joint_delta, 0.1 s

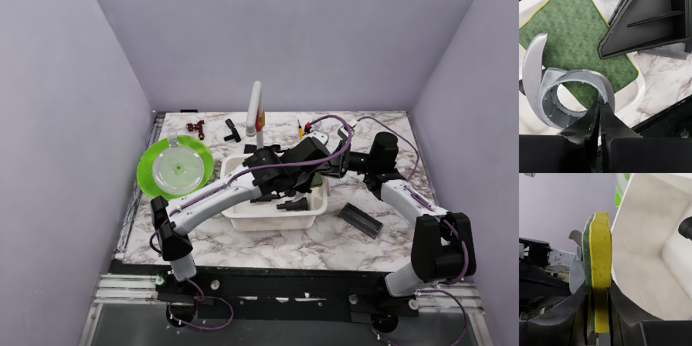R joints 10 90 55 26 -72 61, 311 -72 262, 12 99 -4, 33 -8 -94, 13. L joints -60 98 107 -58 -19 -29, 253 -37 284, 61 -35 -71, -42 -90 9, 4. Camera -162 30 974, 53 8 -85, 10 -99 -3

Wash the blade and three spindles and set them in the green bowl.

R501426409518506522487 L504501502498498499496
